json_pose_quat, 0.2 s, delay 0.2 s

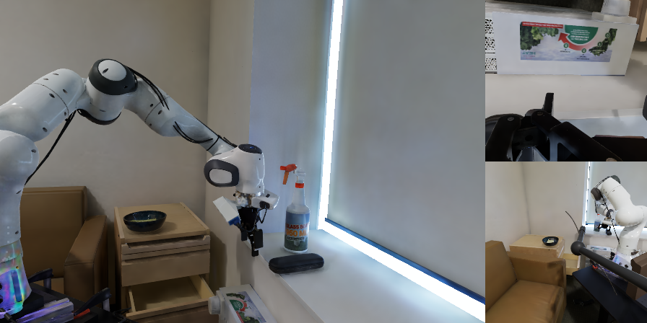R 563 -371 97, 23 8 -97, 63 74 22, 89. Camera -379 -817 498, 89 45 -11, 46 -89 3
{"arm": {"position": [0.563, -0.371, 0.097], "rotation": [0.095, 0.348, 0.929, 0.081], "gripper": 0.089}}

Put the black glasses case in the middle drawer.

{"arm": {"position": [0.572, -0.479, 0.151], "rotation": [0.057, 0.350, 0.935, 0.001], "gripper": 0.090}}
